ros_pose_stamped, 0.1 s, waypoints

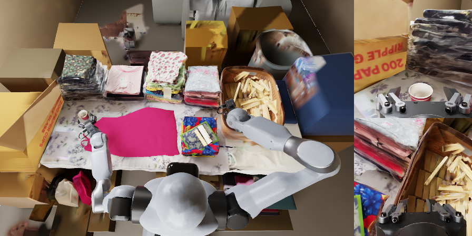R 564 -292 303, 64 -14 -76, 28 -88 39, 36. L 588 673 114, 72 62 -30, 65 -76 0, 84. Camera -94 18 1323, 50 1 -86, 4 -100 2
right_pose: {position: {x: 0.5644, y: -0.2921, z: 0.3029}, orientation: {x: 0.916, y: 0.202, z: 0.315, w: 0.146}}
right_gripper: {position: 0.0362}
left_pose: {position: {x: 0.5878, y: 0.6730, z: 0.1142}, orientation: {x: -0.755, y: -0.280, z: -0.555, w: 0.207}}
left_gripper: {position: 0.0841}

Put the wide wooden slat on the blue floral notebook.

right_pose: {position: {x: 0.6202, y: -0.4240, z: 0.3032}, orientation: {x: 0.937, y: 0.114, z: 0.310, w: 0.111}}
right_gripper: {position: 0.0512}
left_pose: {position: {x: 0.5879, y: 0.6731, z: 0.1140}, orientation: {x: -0.755, y: -0.278, z: -0.557, w: 0.204}}
left_gripper: {position: 0.0838}
